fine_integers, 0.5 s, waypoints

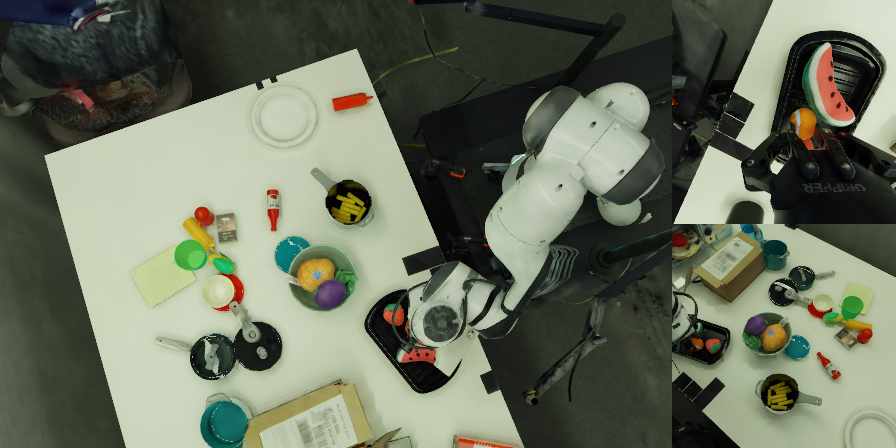R 419 250 45, -1 0 -100, 83 56 -1, 35. Camera 621 225 1452, -7 -20 -98, -95 33 0
41862,24974,4516,-14704,-27669,87,3455

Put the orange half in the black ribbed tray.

41877,24966,4520,-14708,-27679,60,5751
